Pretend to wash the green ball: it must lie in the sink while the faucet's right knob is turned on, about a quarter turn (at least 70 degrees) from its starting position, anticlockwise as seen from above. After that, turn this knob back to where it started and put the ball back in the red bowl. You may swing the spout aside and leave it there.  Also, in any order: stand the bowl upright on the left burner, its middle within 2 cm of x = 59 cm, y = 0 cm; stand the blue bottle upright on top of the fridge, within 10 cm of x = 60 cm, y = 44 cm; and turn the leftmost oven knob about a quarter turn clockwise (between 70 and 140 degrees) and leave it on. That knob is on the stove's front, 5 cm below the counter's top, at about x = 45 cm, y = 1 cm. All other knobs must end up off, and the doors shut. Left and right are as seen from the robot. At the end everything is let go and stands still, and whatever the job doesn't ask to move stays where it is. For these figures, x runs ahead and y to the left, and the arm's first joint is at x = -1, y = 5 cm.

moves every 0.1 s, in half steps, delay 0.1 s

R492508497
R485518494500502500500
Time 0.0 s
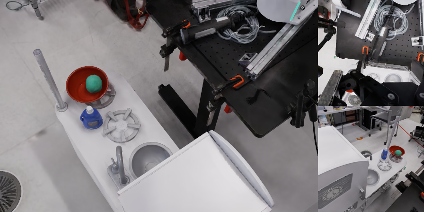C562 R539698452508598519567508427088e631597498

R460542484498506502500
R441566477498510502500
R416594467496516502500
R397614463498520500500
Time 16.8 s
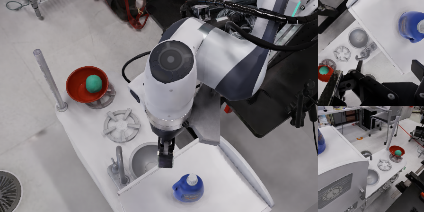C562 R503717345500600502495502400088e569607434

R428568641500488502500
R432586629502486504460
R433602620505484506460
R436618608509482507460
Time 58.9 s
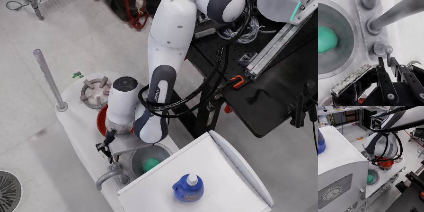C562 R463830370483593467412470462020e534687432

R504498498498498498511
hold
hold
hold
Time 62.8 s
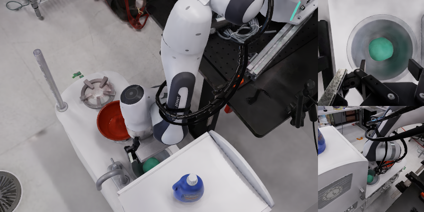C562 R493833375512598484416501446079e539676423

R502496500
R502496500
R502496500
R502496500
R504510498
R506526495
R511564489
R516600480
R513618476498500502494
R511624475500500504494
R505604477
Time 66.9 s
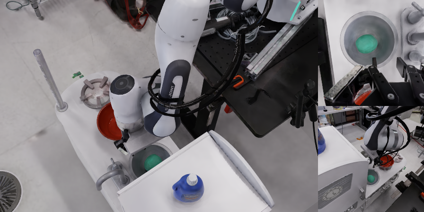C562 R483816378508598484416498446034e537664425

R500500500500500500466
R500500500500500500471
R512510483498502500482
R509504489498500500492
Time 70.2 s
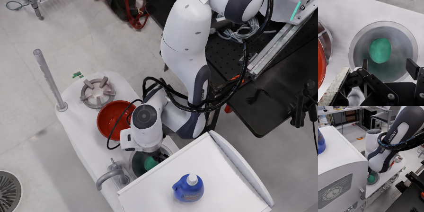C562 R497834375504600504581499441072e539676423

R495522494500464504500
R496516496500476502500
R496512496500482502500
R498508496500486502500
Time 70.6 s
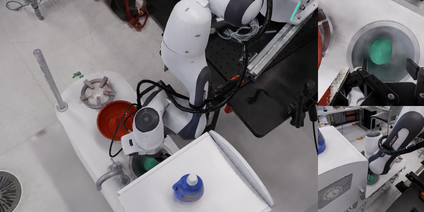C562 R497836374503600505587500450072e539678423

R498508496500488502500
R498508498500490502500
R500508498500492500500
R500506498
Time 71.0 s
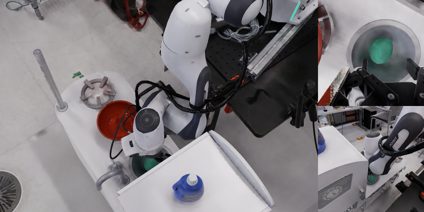C562 R497836374502600505589501454072e539679423

hold
hold
hold
hold
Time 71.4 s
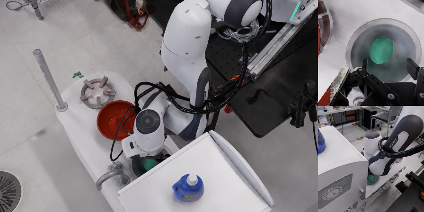C562 R496837374502600505589501455072e539680423

hold
R500498504
R500498504
R502498504
hold
R502498502
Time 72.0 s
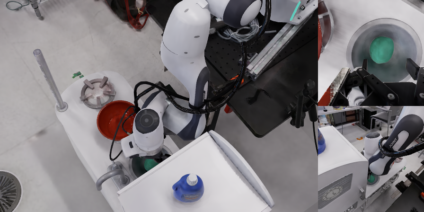C562 R496837374502600505589500455072e539680424

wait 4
R502508500500506502500
R502518500500512502500
R504542502502522502500
R504564500502530504500
R500578498500528504500
R498584496501520506500
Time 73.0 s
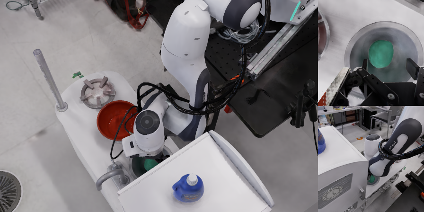C562 R498840375503600505586500449072e539683424

R493578495501514506500
R491568493501510506500
R489554491500510504500
R489544489500508504500
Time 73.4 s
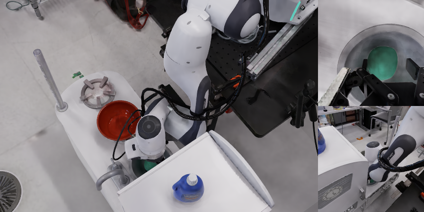C562 R498851376503600506584500445072e541694425

R491530489500508504500
R493520489500506504500
R495514489500506504500
R497510490500506504500
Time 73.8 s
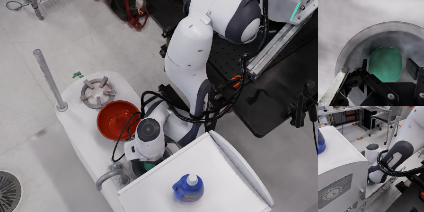C562 R497854376503600506584501445072e543698426

R497508492500506504500
R499508494500506504500
R500508496500506504500
R498506496
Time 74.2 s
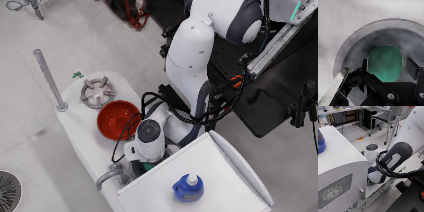C562 R498854375502600506583502444072e544699425

R498504498500502502460
R496502500498502500460
R496500502498500500460
R498498502498500500460
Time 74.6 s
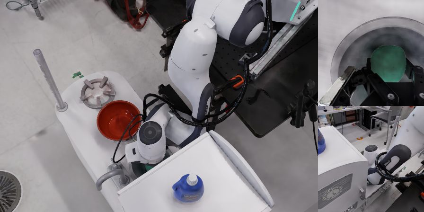C562 R497855374501600506582502443050e545700425

R498498502500500500460
R498500502498500500460
R500500502498500500460
R500500500
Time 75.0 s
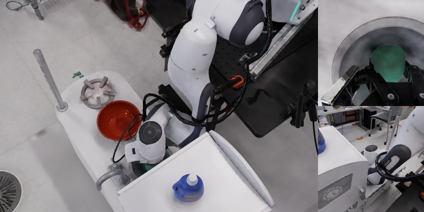C562 R497855375501600506582503443051e545700425

hold
hold
R504500500
R504500502
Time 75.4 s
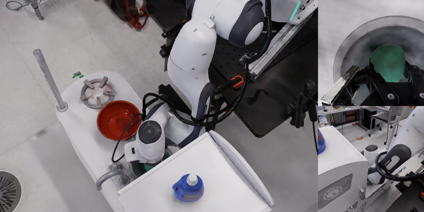C562 R497855375501600505582503442051e544700425

R504500502
R504498502
R504498502
R504498500
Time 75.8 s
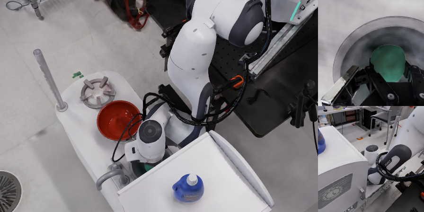C562 R497855375501600505582502442051e544700425

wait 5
R502490502
R502482502
R500470502
R498462502
R496458502
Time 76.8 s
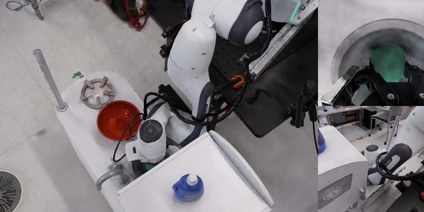C562 R498854375501600505582502442051e544698425

R496458502
R494468505
R494478505
R494486505
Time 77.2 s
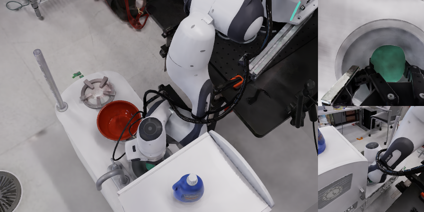C562 R498850374502600505582501443051e543693424

R494490505
R492492503
R492492501
R492492501
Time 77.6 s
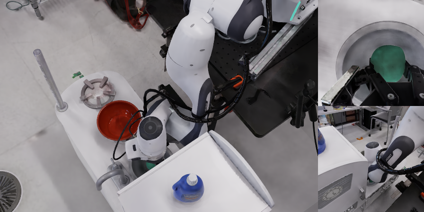C562 R498849375502600505582501443051e542692424

R494494501
R496498502
R496500502
hold
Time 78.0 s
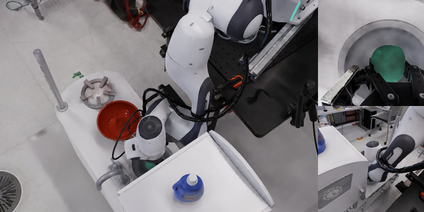C562 R498848375502600505582502443051e542691424

hold
hold
hold
hold
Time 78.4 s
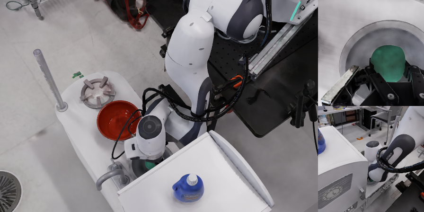C562 R497848375501600505582502443051e542691424

hold
R500488500
R500474500498502500490
R498442504496506498490
R497410508494508497490
R494380515493510495490
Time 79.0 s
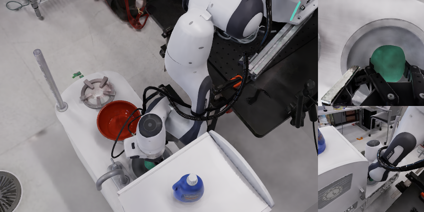C562 R496845374500600503581502442051e541688424

R492358521493512495490
R495346527493512493490
R497342530493512493490
R489354546495514493490
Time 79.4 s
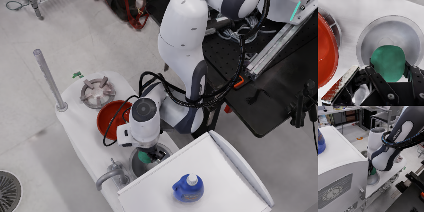C562 R492828376500600500578500438051e537671426

R479366559495516493490
R457406577495520494490
R442440591497520494490
R431476598497520494490
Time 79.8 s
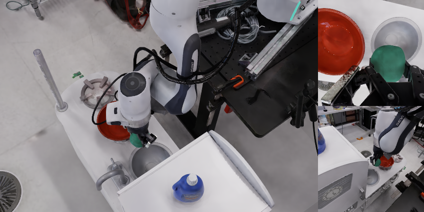C562 R483810387500600498572499430051e532655434

R425500597497520492490
R427526585497516492490
R432546570497512492490
R446580540497506494490
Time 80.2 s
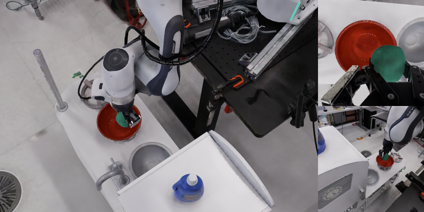C562 R472810404500600499563499423051e527655442

R460608517495500494490
R477620497495498494490
R484622486495498494490
R486600480496498496490
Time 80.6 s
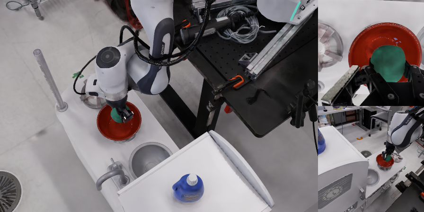C562 R469822409501600499562498422051e524664446

R483576478496498496490
R483548478496496496490
R484528480496496496490
R488516481496496496490
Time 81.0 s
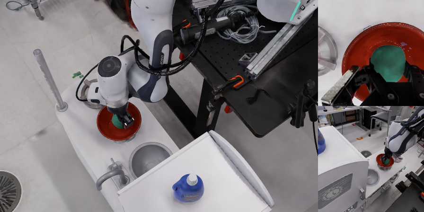C562 R468831408501600498562498422051e524673445

R490510483496498496490
R494510485498498496490
R496512486497498494490
R497510488498496496522
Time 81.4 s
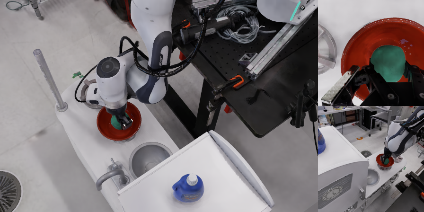C562 R467831407502600498562497421051e524675445

R495508491498496498522
R496506496498498500522
R498504500500500500515
R500500502500500500505
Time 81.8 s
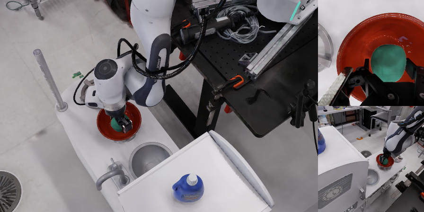C562 R467832406503600497563496422073e525677445

hold
hold
hold
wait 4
R500484502500500500516
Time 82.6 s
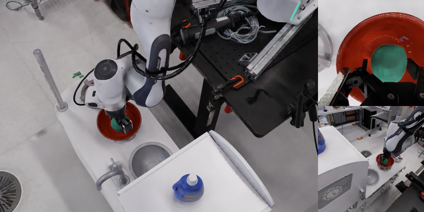C562 R466832406503600497563496422072e525677445

R502470502500500500516
R502432504500500500514
R507398505
R521380510
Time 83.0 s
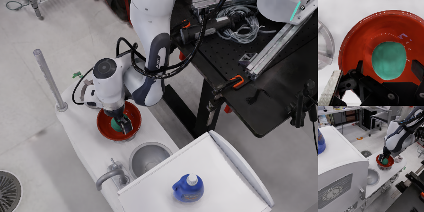C562 R465828405502600497563496422088e525672445

R536374512500504498500
R577398521502508498500
R610426530502514498500
R626452532502518498500
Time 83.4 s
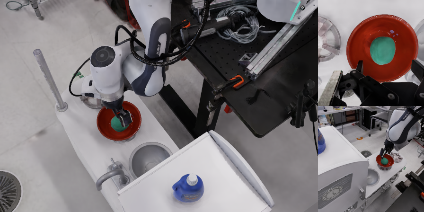C562 R469814406503600496562495422088e525659446

R628468532502520500500
R602474527502518502500
R573474524502514502500
R540474518502510504500
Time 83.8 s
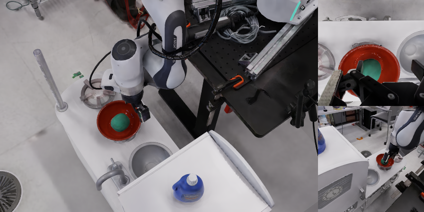C562 R485813409505600496557494418088e527651445

R518476514502508504500
R505478509502508504500
R503482506502506504500
R502486504500506504500
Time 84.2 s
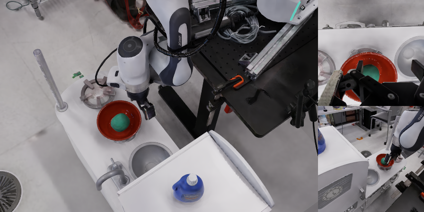C562 R487811410505600496556494418088e528648445

R504488504500506504500
R504488504500504504500
R502490504
R502494502
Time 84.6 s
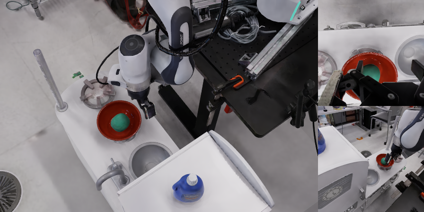C562 R488810411503600496555495416088e528647444

hold
hold
hold
R498504500
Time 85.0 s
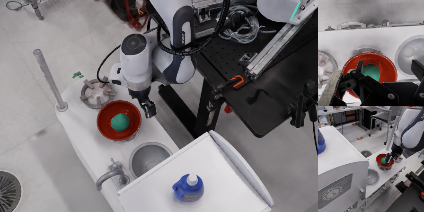C562 R488809411503600497554496416088e529646444

R498504498
R498504498
R498504498
R498504498
R498504498
R498504498
R498506498e500506496
R500510498e501508492
R502518500502500498500e502514486
R506528499e505522475
R510538501504498496500e508532465
R512548503504496496500e513540454
